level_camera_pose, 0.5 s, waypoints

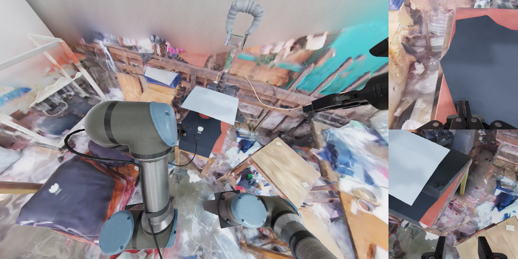R 390 221 245, -4 88 48, 99 -2 11, 39. L -55 728 486, 22 62 75, 96 0 -28, 0. Camera 747, 6 83 56, 100 -7 0
R598555311496588548599498511039 L486682371522562575596500472000

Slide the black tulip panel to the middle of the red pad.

R598555311496588548599498511040 L486680371522563575596500472000
